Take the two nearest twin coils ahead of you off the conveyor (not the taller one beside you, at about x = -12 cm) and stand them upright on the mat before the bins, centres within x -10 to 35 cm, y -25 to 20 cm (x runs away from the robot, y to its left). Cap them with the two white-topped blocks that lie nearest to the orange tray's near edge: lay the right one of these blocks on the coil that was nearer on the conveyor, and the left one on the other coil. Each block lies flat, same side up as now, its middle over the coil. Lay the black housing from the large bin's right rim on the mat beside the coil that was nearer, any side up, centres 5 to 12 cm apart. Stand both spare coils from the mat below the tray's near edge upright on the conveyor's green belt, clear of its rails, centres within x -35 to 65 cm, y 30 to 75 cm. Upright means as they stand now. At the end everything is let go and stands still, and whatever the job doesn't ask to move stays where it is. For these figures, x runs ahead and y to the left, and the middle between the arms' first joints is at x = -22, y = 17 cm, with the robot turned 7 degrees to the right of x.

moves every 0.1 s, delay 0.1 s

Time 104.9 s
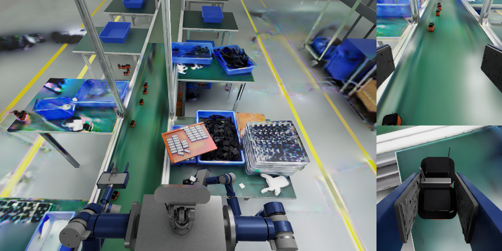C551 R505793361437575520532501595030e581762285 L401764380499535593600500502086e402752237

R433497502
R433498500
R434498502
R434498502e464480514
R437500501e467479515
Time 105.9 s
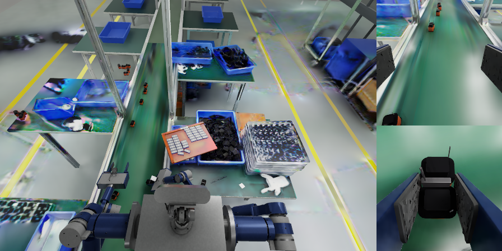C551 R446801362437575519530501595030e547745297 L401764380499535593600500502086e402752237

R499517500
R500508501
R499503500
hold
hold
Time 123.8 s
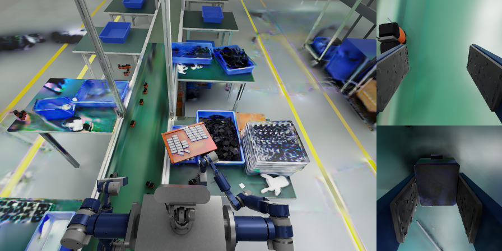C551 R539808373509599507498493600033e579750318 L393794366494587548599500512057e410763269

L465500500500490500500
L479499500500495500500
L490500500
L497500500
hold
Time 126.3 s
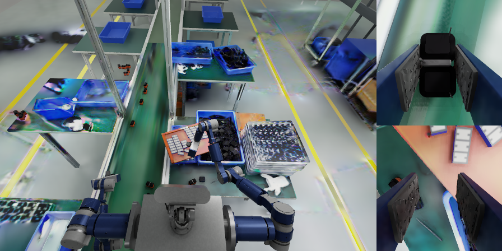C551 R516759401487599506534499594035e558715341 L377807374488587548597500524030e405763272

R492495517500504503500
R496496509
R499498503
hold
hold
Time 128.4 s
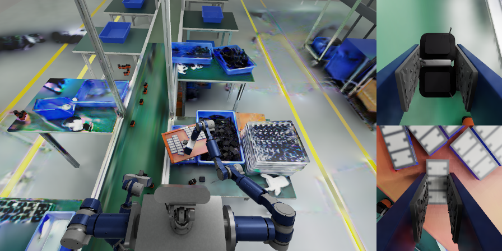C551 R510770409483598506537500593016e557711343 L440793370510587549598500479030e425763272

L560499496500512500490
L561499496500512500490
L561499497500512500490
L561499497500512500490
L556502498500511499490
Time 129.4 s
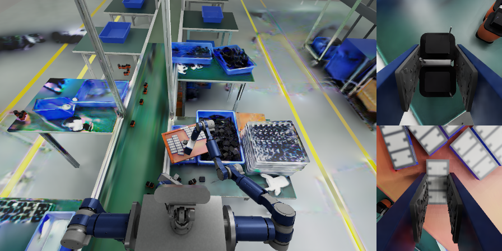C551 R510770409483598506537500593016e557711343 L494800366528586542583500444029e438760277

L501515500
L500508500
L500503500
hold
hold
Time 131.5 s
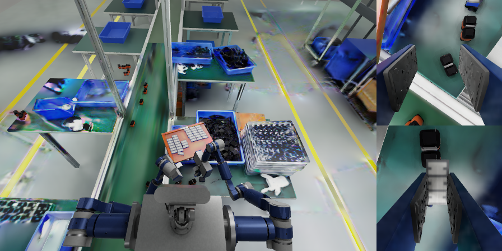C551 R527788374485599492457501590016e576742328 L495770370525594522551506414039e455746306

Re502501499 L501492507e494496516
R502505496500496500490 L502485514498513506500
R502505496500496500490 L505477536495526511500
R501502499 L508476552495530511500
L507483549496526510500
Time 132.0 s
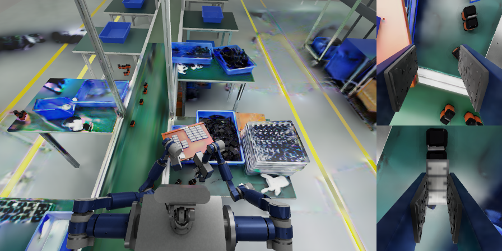C551 R528790373485598491453501588016e578743328 L497762382517598508519504402039e456730327

L505486545497522509500
L504491532498515506500
L502492521499509504500
L502495510500504501500
L501496504
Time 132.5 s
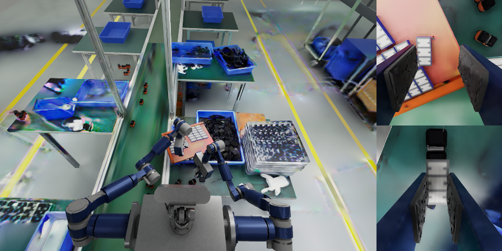C551 R528790373485598491453501588016e578743327 L499758400506600499488500401039e454702345

hold
hold
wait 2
R496503497
R493505495
R487511491
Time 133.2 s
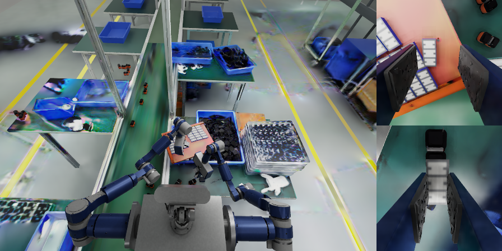C551 R527791372485598491452500588016e577744327 L499758400507600500488501401039e454701345

R482516489500501501490
R486516490
R490515493
R495511497
R499507499
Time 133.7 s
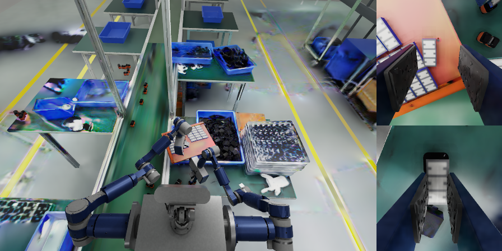C551 R521798368484598492453500588016e575746323 L499758400507600500488501401039e454701345

R500503500
hold
hold
hold
R501500500500500500521 L500505498
R500500499500500500521 L499511497
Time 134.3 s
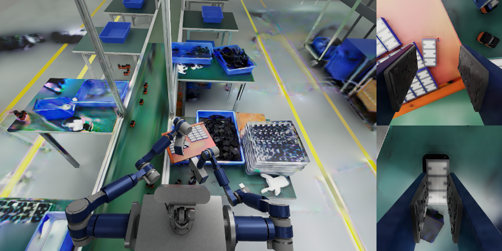C551 R520799368484598492453500588021e575746322 L499758400507600500488500401039e454701345

R500500500500500500510 L499521494
L500527493
R501494500 L500522495
R501488499 L500516498
R511480501 L500510499
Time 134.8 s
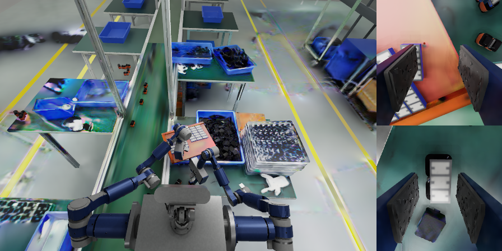C551 R521798368484598491453500588036e575746323 L499768397507600498488499401039e454710342

R520475502 L500505499
R535473503 L501502497
R547473503 L503501493
R557476504 L505501488
R561479505 L506501485
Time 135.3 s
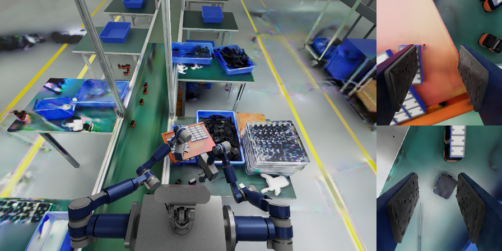C551 R538785368484598491453500588036e584746326 L500770396507600500488501401039e454712341

R554483504 L505501487
R548484503 L504501489
R533489502 L501498495
R521493502 L500495499
R510497501 L498490509
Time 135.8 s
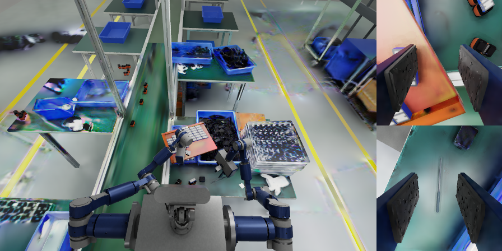C551 R561777370484598491453500588036e599745328 L501769391507600500488501401039e455715339

R502499501 L496486518
Re506498502 L496486519
Re507498501 L496490516
L498495508
L499498503
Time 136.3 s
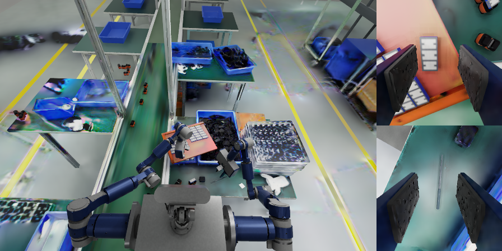C551 R563776370484598492453500588036e602744329 L500764398506600499488500401039e455707343

hold
hold
L502502501500499500494
L502504502500499499494
L503508504500500498500
L505511505500500498500
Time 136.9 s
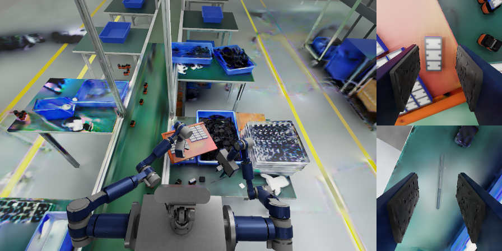C551 R563776370484598492453500588036e602744329 L500765399507600499489500401034e455706344

L503512503
L502511502
L501508501
L501505500
L500503500500500499475
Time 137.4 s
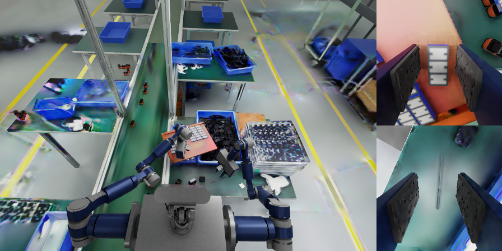C551 R563776370484598492453500588036e602744329 L502771400509600499489500401034e454706344

L500501500500500499475
L500500500500500500492
L500500500500500500494
L500500500500500500494
L500500500500500500494
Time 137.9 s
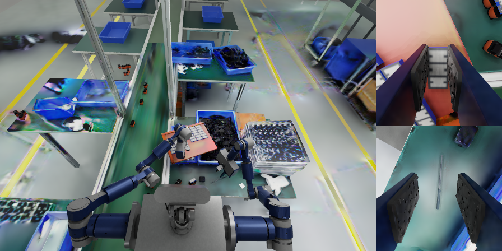C551 R563776370484598492453500588036e602744329 L502771400510599499489500401016e454707343

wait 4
L501495499500500500484
L502490498
L502488489500495500490
L502486480500490500490
L499496468500482500490
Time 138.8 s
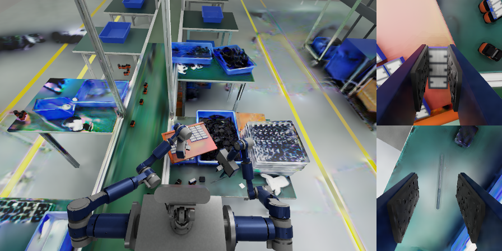C551 R563776370484598492453500588036e602744329 L503767397511599500495500400016e455710341

L496505459500475500490
L490521454499470500490
Re500500499 L494517473499482500490e501530476
Re500500500 L498507492499497500490e494508499
L493513482500485500490
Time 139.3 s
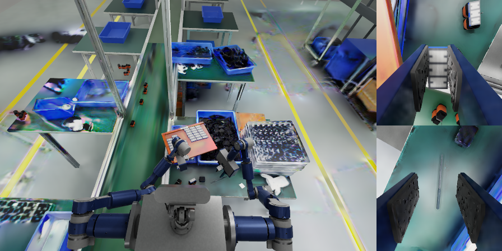C551 R563776370484598492453500588036e602744329 L500770380509600503532500405016e458729327

Re500500499 L493513481500485500490e496521483
Re500500500 L498505493500496500490e493508499
Re500500500 Le492502507
L492517484500485500490
L484533467500471500490
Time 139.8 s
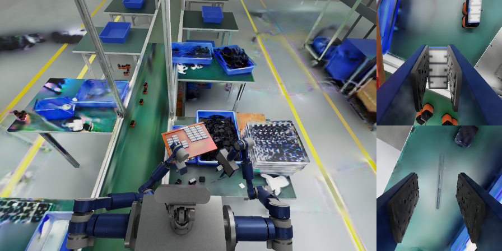C551 R563776370484598492453500588036e602744329 L498775375509599505549500413016e455736323

L484536464499472500490
L486532468499475500490
L490522477500482500490
L494514485500489500490
L497507493499495500490
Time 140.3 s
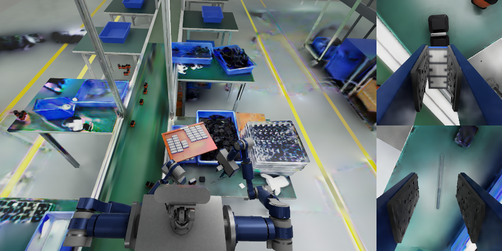C551 R563776370484598492453500588036e602744329 L490789360506600508581500442016e452749305

L499502498
hold
hold
hold
L502503503
L504506507
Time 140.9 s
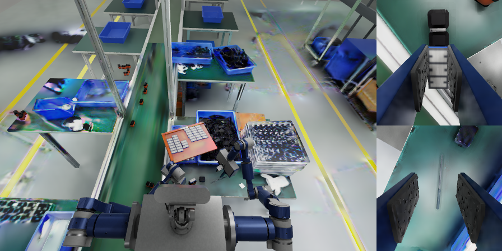C551 R563776370484598492453500588036e602744329 L490790359505600508583500444016e452749303

L508512514501499500490
L511516519
L509516515
L506514510500499500490
L503510505
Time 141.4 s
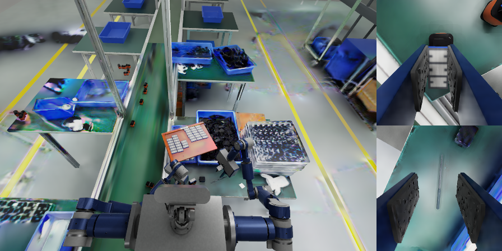C551 R563776370484598492453500588036e602744329 L494798366505600509583501445016e452748306

L501506502
L500503500
hold
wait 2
L500500500500500500521
L500500500500500500521
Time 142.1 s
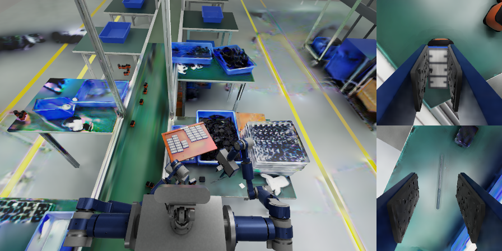C551 R563776370484598492453500588036e602744329 L495800367505599509583501445021e452748307

L500500500500500500510
hold
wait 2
L500493500
L499487500
L490479498
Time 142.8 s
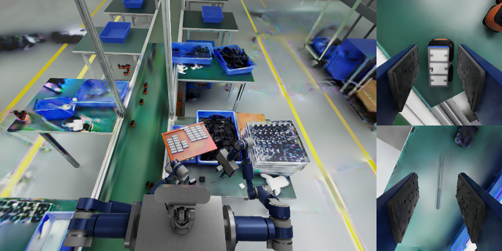C551 R563776370484598492453500588036e602744329 L495798367505599509584501445036e452748307

L482471496
L468467493
L456466491
L455471491
L458477491
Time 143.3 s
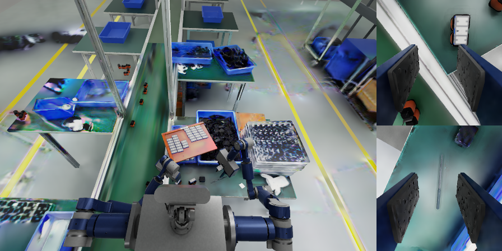C551 R563776370484598492453500588036e602744329 L480782364506599509583500445036e450749308

L471484494
L482490496
L492495498
hold
hold
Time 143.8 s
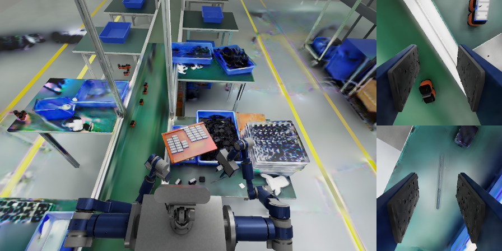C551 R563776370484598492453500588036e602744329 L468776362505599509584500445036e446750310

hold
hold
hold
hold
hold
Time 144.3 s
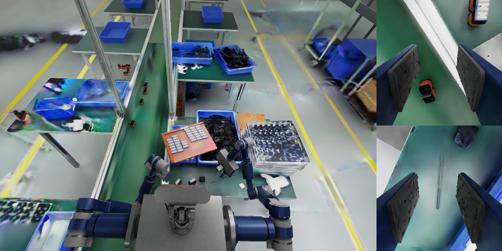C551 R563776370484598492453500588036e602744329 L468776362505599509584500445036e446750310

hold
hold
hold
hold
hold
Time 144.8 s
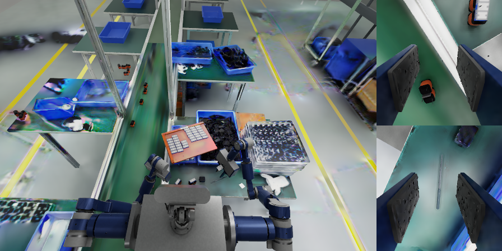C551 R563776370484598492453500588036e602744329 L468776362505599509584500445036e446750310

hold
hold
hold
hold
hold
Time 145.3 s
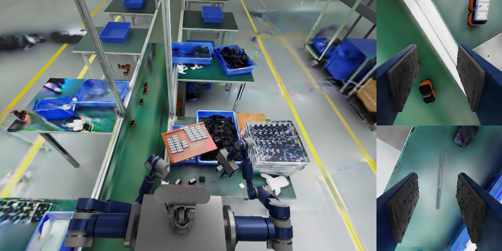C551 R563776370484598492453500588036e602744329 L468776362505599509584500445036e446750310

done
